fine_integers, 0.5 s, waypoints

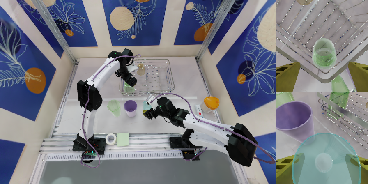R 207 -73 111, 51 60 -62, 76 -65 0, 73. L 395 59 157, 12 -16 -98, -73 -68 2, 93. Camera -118 -7 854, 51 0 -86, -2 -100 -1
20701,-7310,11122,-23028,-10692,-11199,7337,39528,5907,15722,27830,-12100,2686,9283

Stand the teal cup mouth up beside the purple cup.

20707,-7305,11132,-22992,-10553,-11128,3222,39310,6121,15403,27867,-11879,2434,9300
